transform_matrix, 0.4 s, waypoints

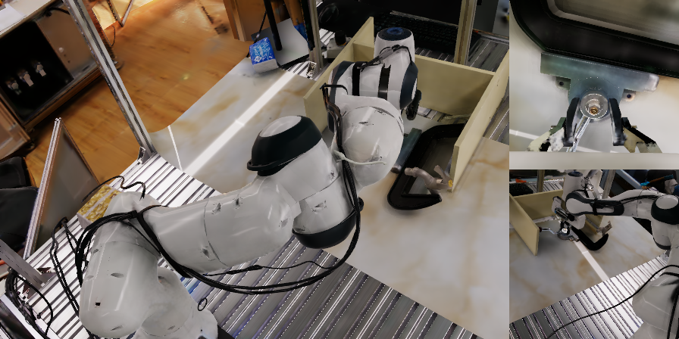R 702 -95 39, 0 0 -100, -95 -31 0, 35. Camera -80 -531 992, 40 54 -74, 63 -75 -20
matrix: 0.311 -0.951 0.002 0.702 -0.951 -0.311 0.000 -0.095 0.000 -0.002 -1.000 0.039; gripper: 0.035

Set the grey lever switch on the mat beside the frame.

matrix: 0.318 -0.948 -0.006 0.700 -0.948 -0.318 0.003 -0.095 -0.004 0.005 -1.000 0.040; gripper: 0.000
